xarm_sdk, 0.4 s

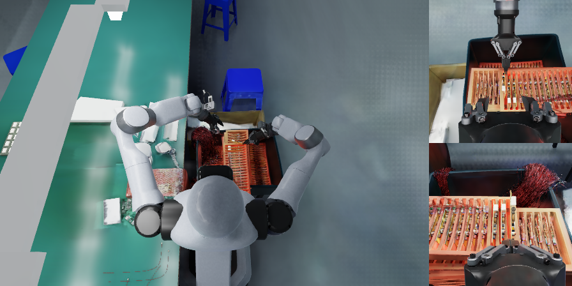R 539 -194 -74, 1 60 -80, 100 -1 1, 2. L 546 -56 88, 0 -55 -83, -100 -1 0, 59. Camera -143 10 1265, 46 -1 -89, -1 -100 1
right.set_servo_cartesian([539.2, -194.2, -74.3, 179.0, -37.0, 90.2])
right.set_gripper_position(16)
left.set_servo_cartesian([546.4, -56.0, 87.7, 179.8, -33.5, -89.5])
left.set_gripper_position(561)

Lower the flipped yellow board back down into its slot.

right.set_servo_cartesian([537.4, -192.4, -78.5, 179.1, -29.0, 89.9])
right.set_gripper_position(0)
left.set_servo_cartesian([546.9, -55.9, 88.5, 179.8, -33.6, -89.5])
left.set_gripper_position(564)
